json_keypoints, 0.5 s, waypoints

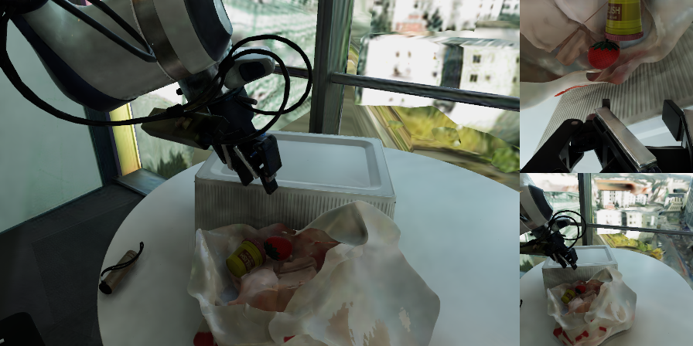R 536 140 185, 33 -17 -93, 1 98 -17, 52. Camera 198 -225 466, 60 65 -47, 73 -68 0
{"arm": {"points": [496.1, 160.4, 296.2, 535.2, 105.0, 190.9, 535.9, 175.4, 178.4]}}

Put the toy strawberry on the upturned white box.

{"arm": {"points": [476.4, 133.5, 256.9, 504.3, 69.0, 153.2, 518.4, 138.1, 139.0]}}
